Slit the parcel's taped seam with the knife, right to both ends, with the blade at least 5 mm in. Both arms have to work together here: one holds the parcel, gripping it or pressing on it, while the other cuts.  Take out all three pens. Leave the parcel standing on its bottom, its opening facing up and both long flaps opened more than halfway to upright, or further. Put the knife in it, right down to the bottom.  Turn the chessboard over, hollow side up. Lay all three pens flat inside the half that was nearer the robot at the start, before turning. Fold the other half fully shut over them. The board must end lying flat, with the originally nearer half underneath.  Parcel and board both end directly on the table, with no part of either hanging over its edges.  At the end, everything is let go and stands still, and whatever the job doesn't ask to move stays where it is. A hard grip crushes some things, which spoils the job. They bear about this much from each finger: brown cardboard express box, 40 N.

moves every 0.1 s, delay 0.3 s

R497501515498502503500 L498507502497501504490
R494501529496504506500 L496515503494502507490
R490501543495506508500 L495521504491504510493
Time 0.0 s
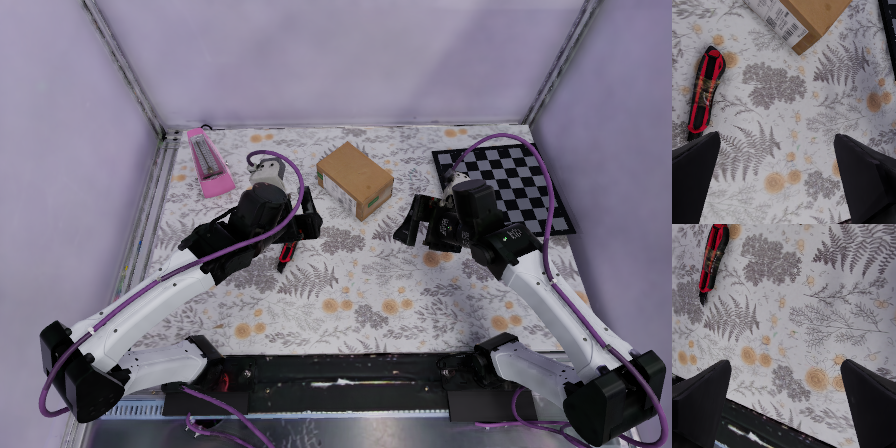C559 R534691360454567558586549513084 L476681364529557577594466489084

R489490542499506510500 L496515504492504509500
R486480546501507512500 L496511505493504509492
R485475550502507514500 L498507505493505508492
R484478557500508514500 L497508507492505509494
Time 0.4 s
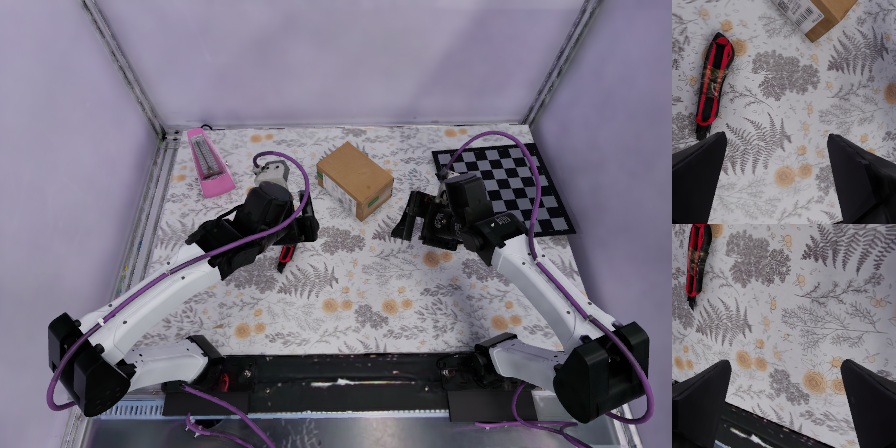C559 R534698365456574552587549504084 L475687364526565572596472491074

R487484545500507512500 L497506506494505507500
R488486543499507511500 L497507505493505508500
R489485544499507511500 L496508505492506508500
R488484554498509512500 L496510507491506509500
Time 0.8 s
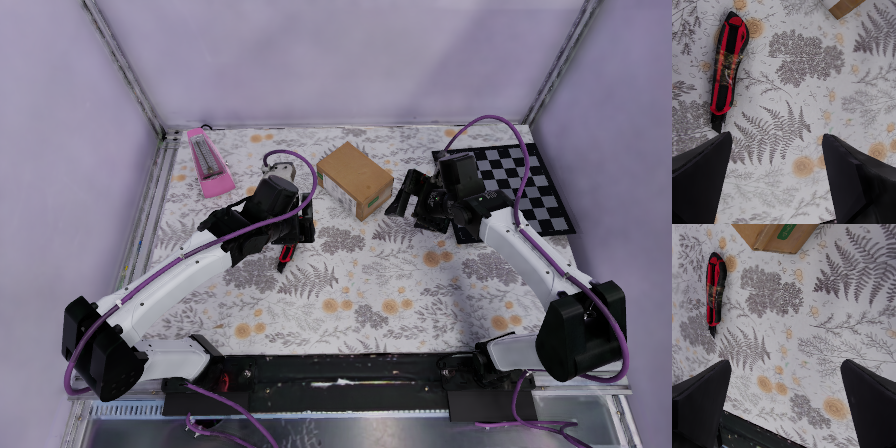C559 R531698378455573552583555495084 L473693365521574564598480490066

R491487543499507510500 L497507506493505507500
R491489541499506510500 L496508504492505507500
R491487543499506509500 L496508505491506506500
R490486553499507510500 L496510507490506507500
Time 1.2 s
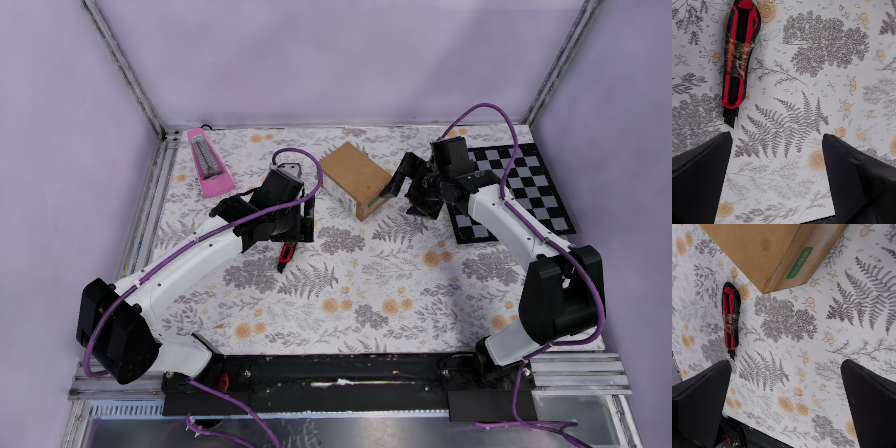C559 R528699389454573550579560485084 L472699367517582555599487489066

R493489543499506508500 L496508506492505506500
R494492539497506508500 L497509504491505506500
R493491539496506509500 L497508505490505505500
R491489549496507510500 L496511508489505505500
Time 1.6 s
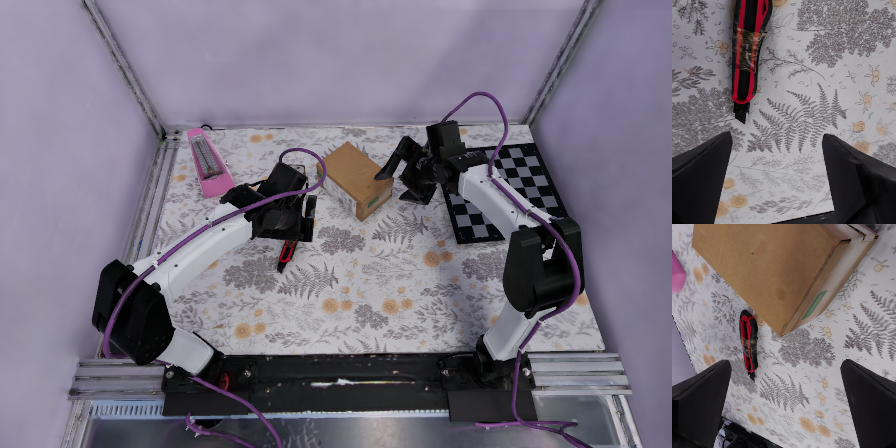C559 R525700402453573550574563478084 L470704368512588546599493486066

R494492538497506508500 L496509506491504504500
R495495535495506508500 L495510504490504504500
R494494536494507508500 L496509504490505504500
R492491546495507510500 L497511507488505504500
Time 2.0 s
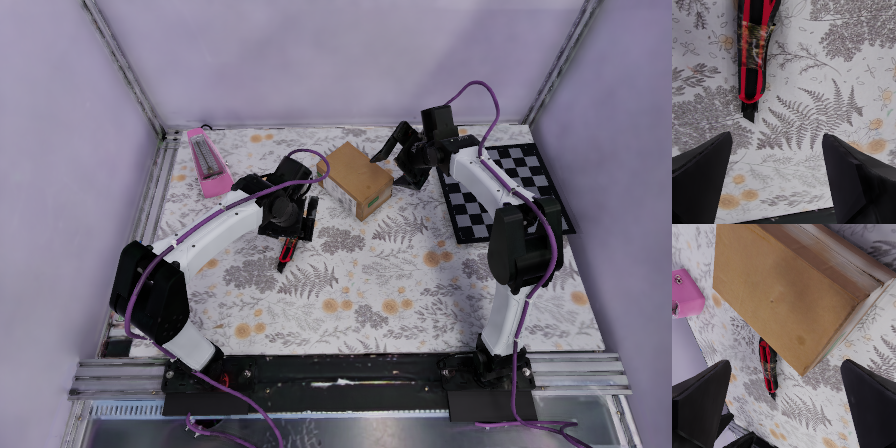C559 R523701414452572550569566471084 L469710369508593536599498484066

R495494538496506508500 L496510505490504504500
R496498534494507508500 L495511503488504504500
R496497532493507508500 L495509502488504503500
R494493536494507509500 L496508505488504503500
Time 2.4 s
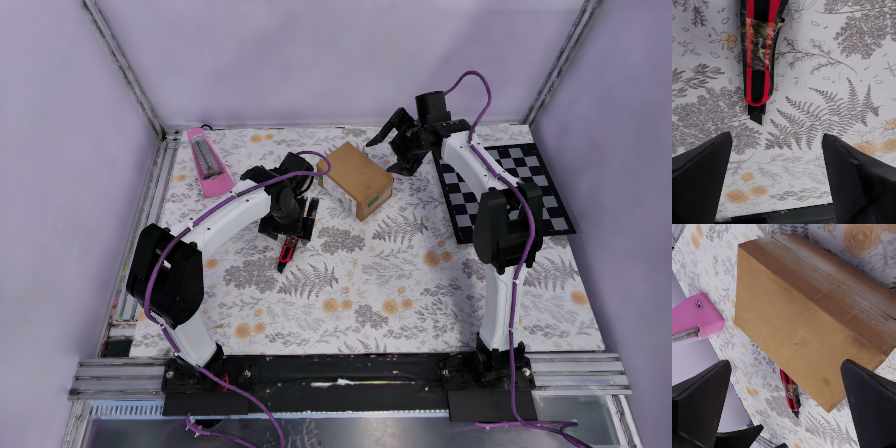C559 R520701426452572550563568464084 L467715371505597525598500481066

R496495531494506509500 L496509503489504502500
R499498519493505507500 L496505500491503502500
R501497507494503505500 L497504501492503501500
R502494501496502504500 L498503505494502501500
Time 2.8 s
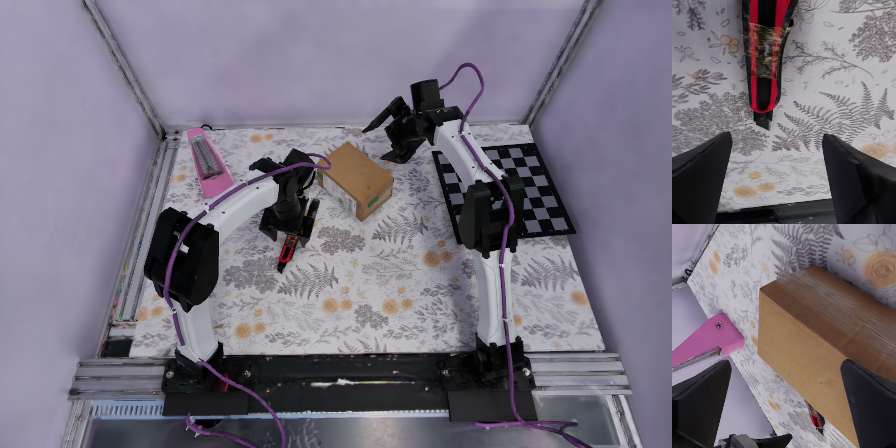C559 R518702438451571550557570457084 L466720373501599514598502479066

R501492499498501503500 L499504507494501501500
R501489501 L498505506494501501500
R501489502 L498503504494501501500
R501488502501500503500 L498502504495501500500
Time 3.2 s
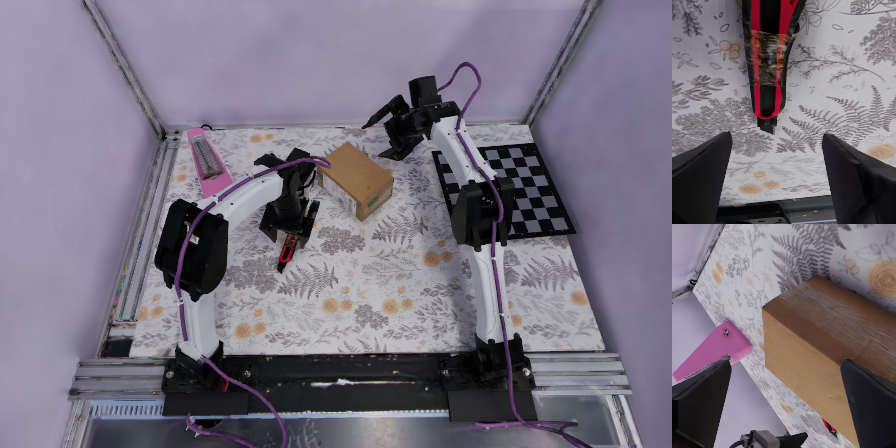C559 R517705441451573548554568451084 L465723374500600508597502478066

R501490503 L498501504495501500500
R501494502 L499502504495501500500
L499500503496501500500
R500504499 L500498501497501500500
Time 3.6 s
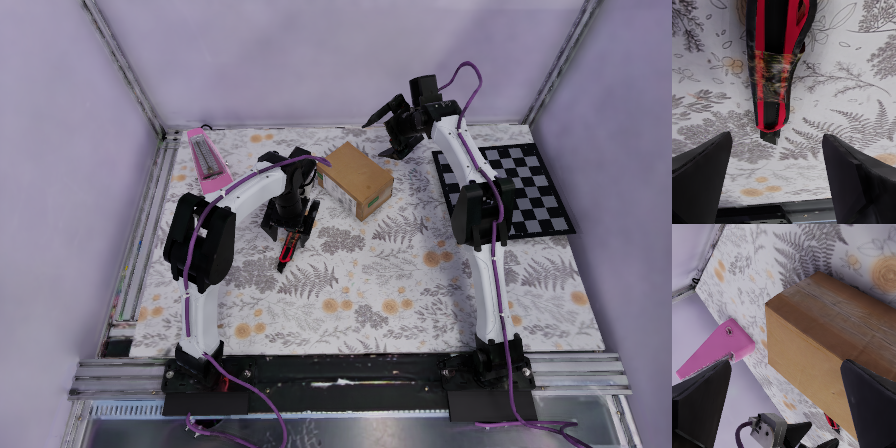C559 R517703441450572548553569451084 L465726376499600504597502478066

R499504499 L499495499
R499504500 L500494499
R500504500 L500494500
R500502500 L500494500
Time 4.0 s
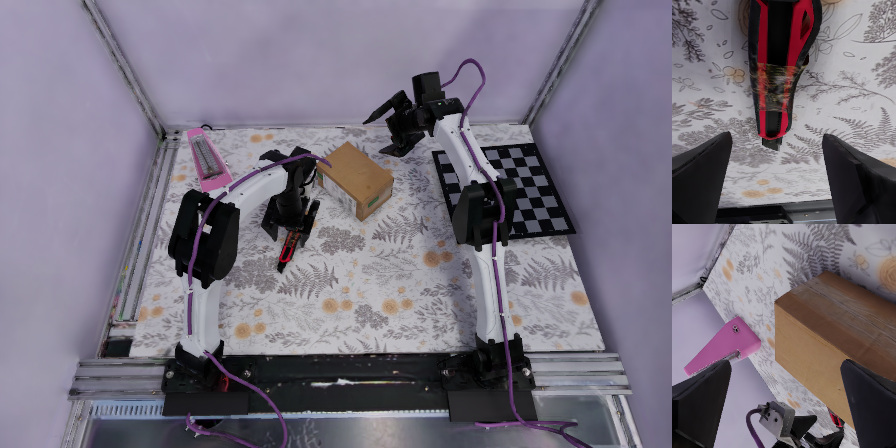C559 R518701441449571549552570451084 L465728377498600502597502478066

L500495500
R500498500 L499498499
R500497500 L499500498
R500498500 L499501498
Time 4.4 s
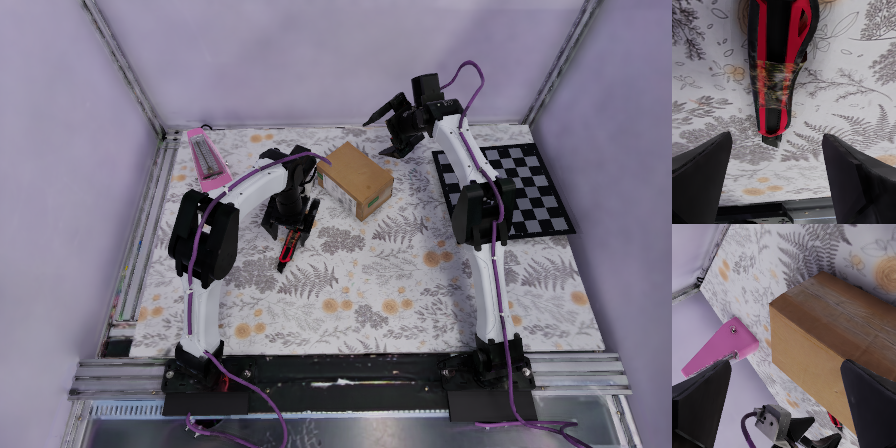C559 R518703441449572547552570450084 L465726377499600502597501477066

R500498500
R499498500
R500498500
R500498500
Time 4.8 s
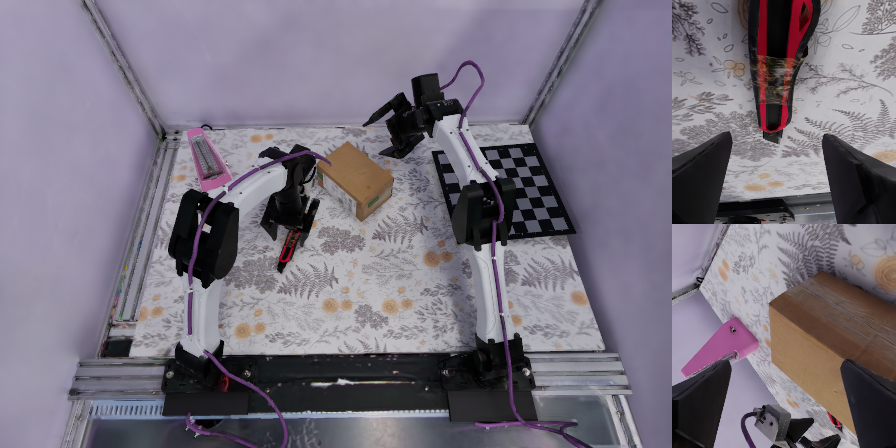C559 R518703441449572547552570450084 L464726377499600500597501477066

R500498500
R500498500 L501509504
R499498500 L502516506502500499500
R500498500 L502521507503500499500
R500498500 L501520506
R500498500 L499520502
L499519500
L498518498499500501500
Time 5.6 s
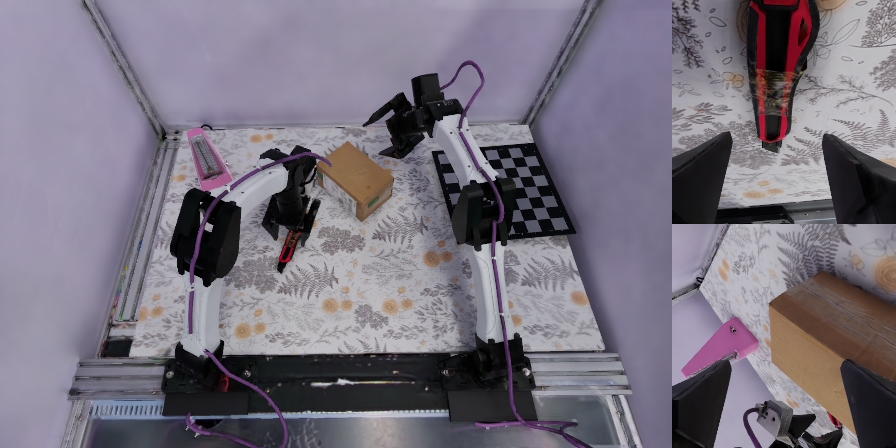C559 R518703441449572547552570450084 L465729378500600501597501477066

L498518497
L498514497
R500498500 L497514495
R500497500 L496513494498500502500
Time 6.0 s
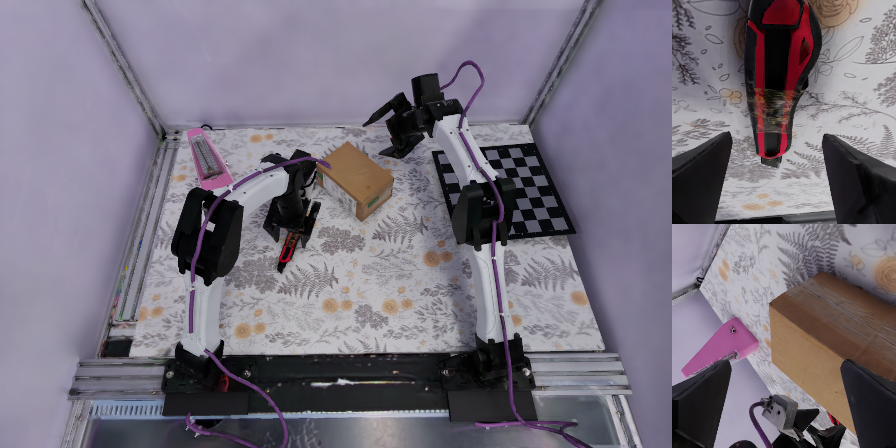C559 R518703441449572548552570450084 L465732378500600502597501477066

R500497500 L496513493
R500497500 L497511494
R500497500 L497509495
R500497500 L497508495499500501477
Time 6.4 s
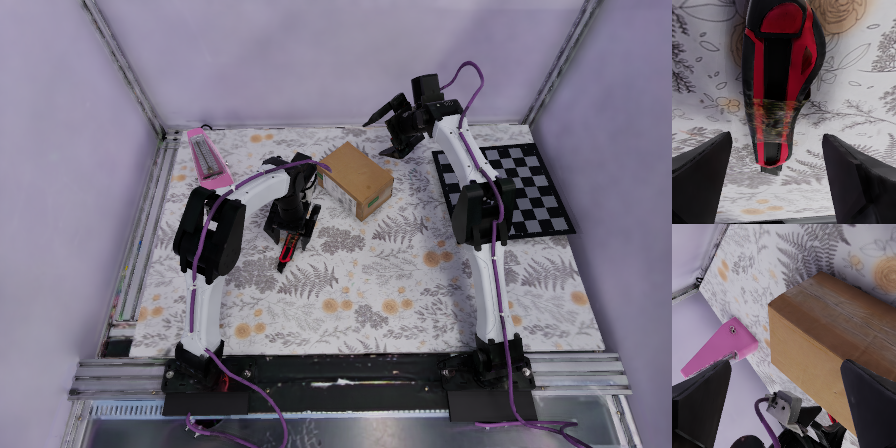C559 R518703441449572547552570450084 L465735378499600501597501477066

R500497500 L497508496499500501477
R500497500 L497508495499500501484
R500498500 L497507496
R500498500 L497506496
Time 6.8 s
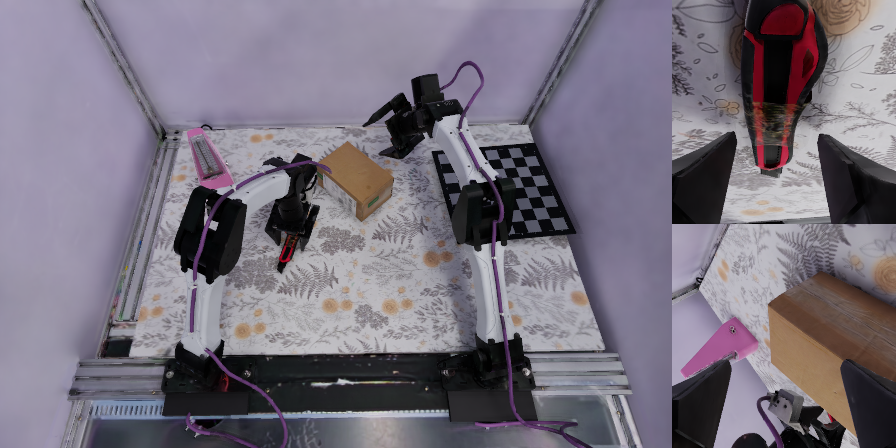C559 R518703441449572547552570450084 L465736378499600501597501477044

R500497500 L499503499
R500498500
R500498500 L500501500500500501480
R500498500 L499500500500500501480
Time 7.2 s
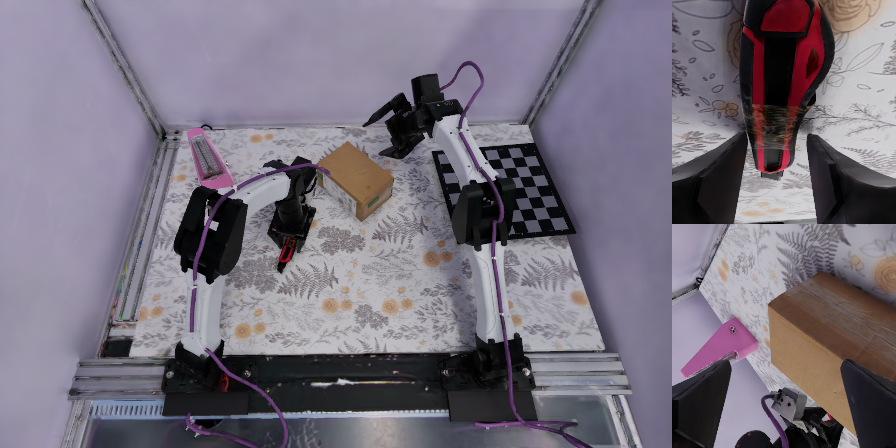C559 R518703441449572547552570450084 L464737377499600500597501477043

L499500500500500501486
L500500499500500500491
L500500499500500500491
L500500499499500500491
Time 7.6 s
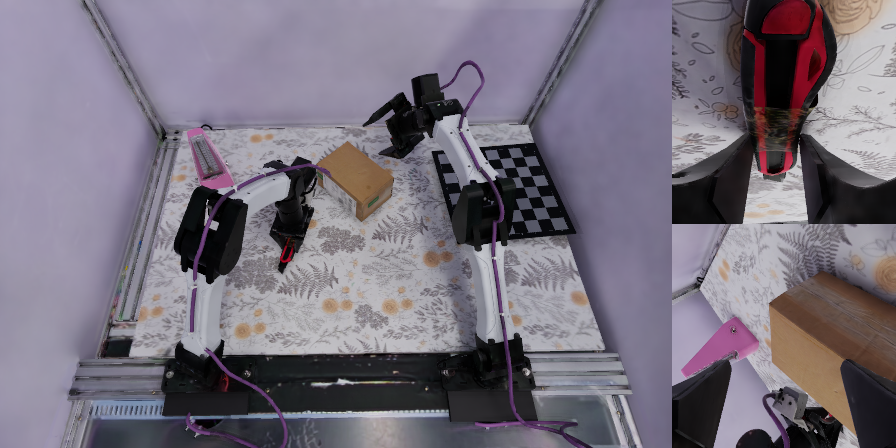C559 R518702441449572548552570450084 L464737377499600500597501477033

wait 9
L498492496498500501490
L496485492496500502490
L494465492496501502490
L493447495
L488437510503501499490
L480434522506501497490
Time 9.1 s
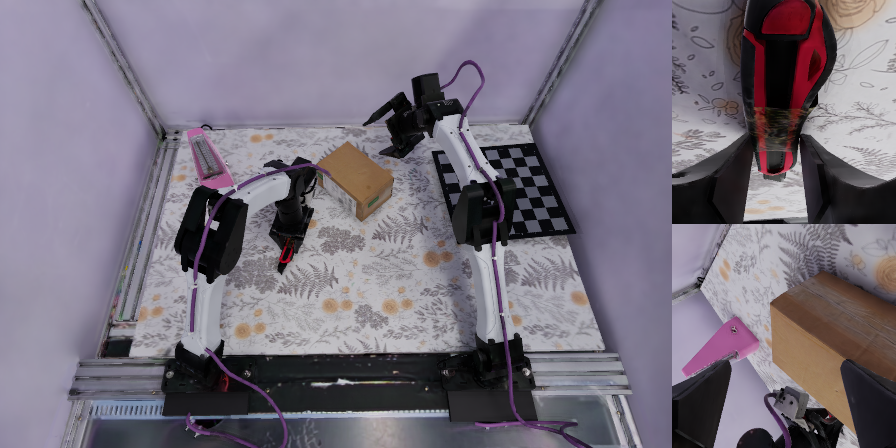C559 R518702441449572548552570450084 L464736376498600497597502477033

L472435528508500497490
L468434530509499496490
L470437533511498496490
L472440535513498497490
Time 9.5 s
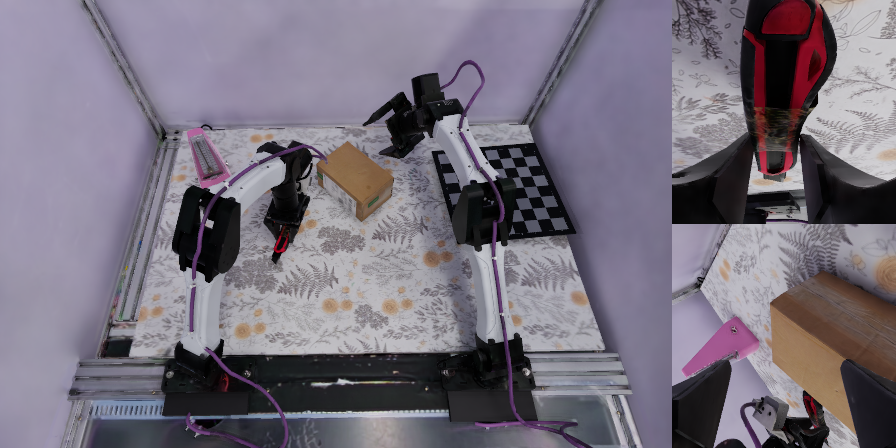C559 R518702441449572548552570450084 L461725380497600496597502477033

L482457524509499498490
L491477510505501499490
L498492498
L501496495
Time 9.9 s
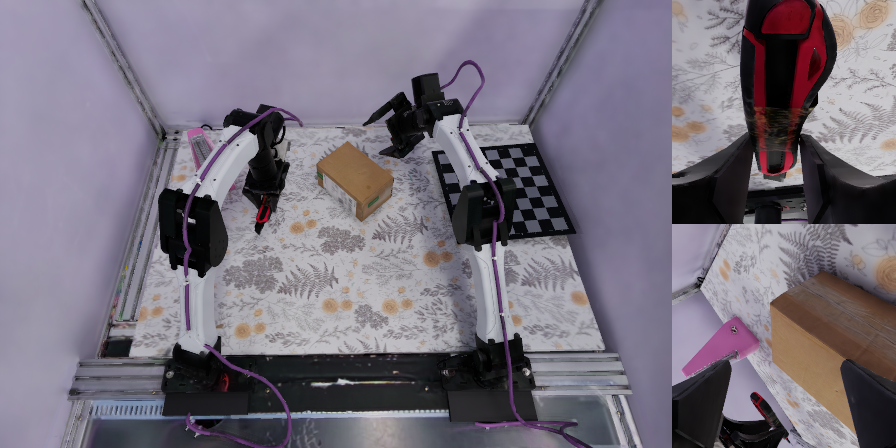C559 R518702441449572548552570450084 L451707392501600509598500481033

L502496497
L502495499
L502495499
L502495499
